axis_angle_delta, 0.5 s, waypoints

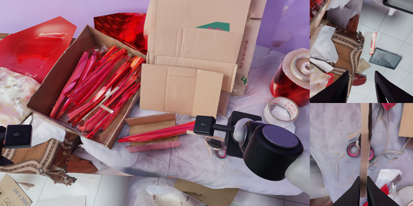R 423 -129 98, 9 3 -99, 98 -19 9, 9. L 336 396 202, 0 0 -100, -97 -24 0, 35. Camera 260 3 664, 42 13 -90, 8 -99 -10

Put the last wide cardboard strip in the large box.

right position: 2.1 7.0 3.5; rotation: 0.13 -0.50 0.86 13.8; gripper: 0.0
left position: 0.0 0.0 0.0; rotation: -0.62 -0.78 -0.10 0.5; gripper: 3.6
